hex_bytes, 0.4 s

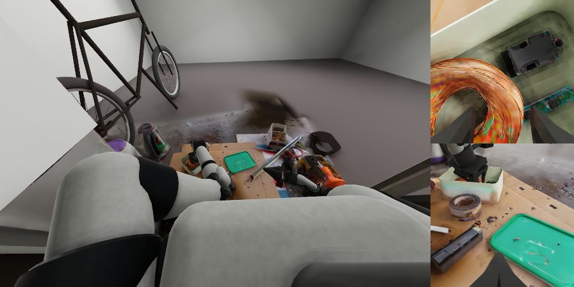R 238 530 333, -81 21 55, 57 0 82, 0. L -143 662 501, -18 92 36, 94 4 35, 41. Base. Camera 696, -2 71 70, 100 3 0

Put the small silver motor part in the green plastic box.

800800800800800800FFF91183D5927C97FD86D6B5800800800
